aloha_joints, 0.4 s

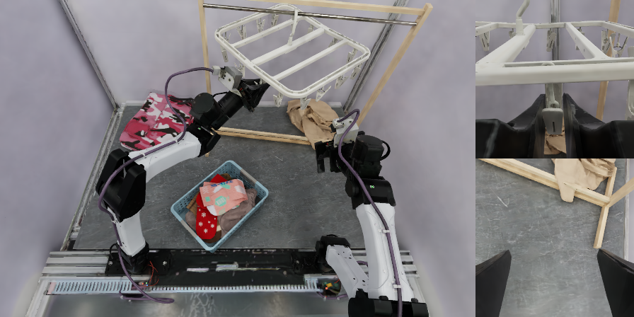R joints -5 44 51 -33 -7 -17, 272 -315 258, 90 5 -43, 16 -96 21, 86. L joints -40 104 83 48 12 -6, 405 -91 421, 53 -73 44, -81 -59 0, 16. Camera -193 1 891, 57 -2 -82, -1 -100 2
[-0.703, 1.818, 1.454, 0.840, 0.213, -0.099, 0.18, -0.087, 0.769, 0.898, -0.574, -0.117, -0.295, 1.00]

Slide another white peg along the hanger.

[-0.587, 1.963, 1.612, 0.971, 0.687, -0.414, 0.17, -0.087, 0.769, 0.898, -0.574, -0.117, -0.295, 1.00]
